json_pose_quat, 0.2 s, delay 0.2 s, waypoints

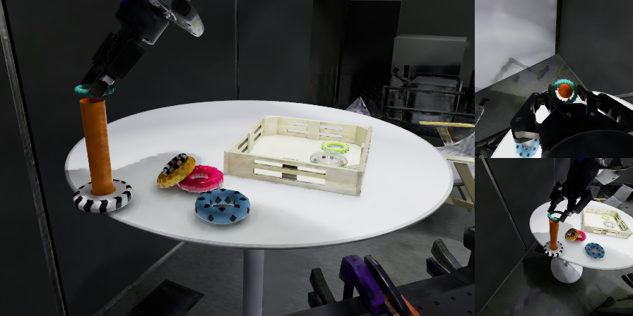R 552 389 214, -13 65 -75, 98 18 -1, 64. Camera -159 380 366, 88 -30 -38, -32 -95 1
{"arm": {"position": [0.552, 0.389, 0.214], "rotation": [0.275, -0.600, -0.717, -0.224], "gripper": 0.064}}

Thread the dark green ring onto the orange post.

{"arm": {"position": [0.559, 0.393, 0.212], "rotation": [0.278, -0.601, -0.715, -0.225], "gripper": 0.024}}
